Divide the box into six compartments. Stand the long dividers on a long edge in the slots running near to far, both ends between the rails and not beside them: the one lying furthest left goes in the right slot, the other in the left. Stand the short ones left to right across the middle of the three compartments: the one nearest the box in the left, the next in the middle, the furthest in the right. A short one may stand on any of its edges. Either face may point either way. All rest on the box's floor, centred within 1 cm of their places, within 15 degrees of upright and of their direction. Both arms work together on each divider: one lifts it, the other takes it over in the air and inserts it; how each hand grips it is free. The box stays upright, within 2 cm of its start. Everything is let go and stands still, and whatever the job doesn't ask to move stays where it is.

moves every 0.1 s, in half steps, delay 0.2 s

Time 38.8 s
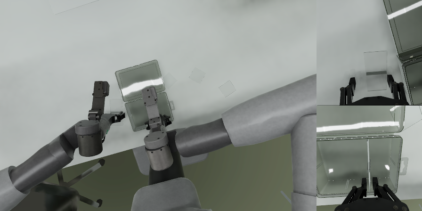C601 R497682202498600506596500527012e567590229 L453686204500600500600500499066e392586168

L475506500
L484504500
L490508499
L496512499
L499516498
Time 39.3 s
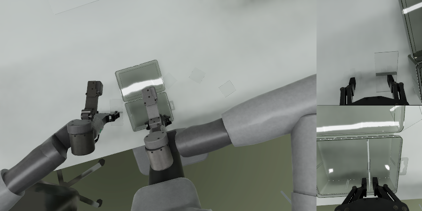C601 R497682202498600506596500527012e567590229 L448687204500600500600500499066e390585165

L501514496
L501510496
L501508498
L501506498
L499506496
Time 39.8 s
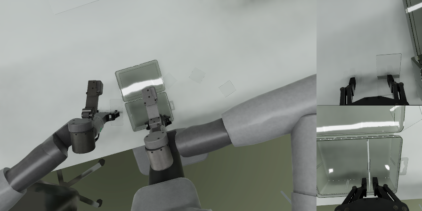C601 R497682202498600506596500527012e567590229 L447689204500600501600500499066e391585165

L499504496
L499504496
L499504496
L499504496
L499504496
L499504496
L499504496
L499504496
L499504496
L499504496
L499504496
L499504496
L499502496
L492502500
L487502503
L482502504
L480500505
L484494504
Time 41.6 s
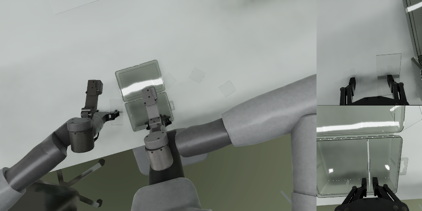C601 R497682202498600506596500527012e567590229 L447690204501600500600499499066e391585165

L491488504
L514482502
L530478504
L532484504
L522492504
